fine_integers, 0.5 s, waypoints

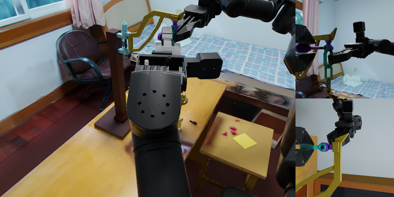R 442 -26 494, 0 98 -18, 100 0 1, 8. L 426 76 527, 50 -87 0, 1 0 -100, 19. Camera 149 592 760, 43 -66 -61, -84 -55 0
44237,-2564,49425,-13380,-13532,-11287,800,42594,7571,52742,-5084,19220,-19255,1917

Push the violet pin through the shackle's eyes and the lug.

44231,-2565,49454,-13386,-13520,-11282,0,42654,6313,52786,-5192,19192,-19188,0
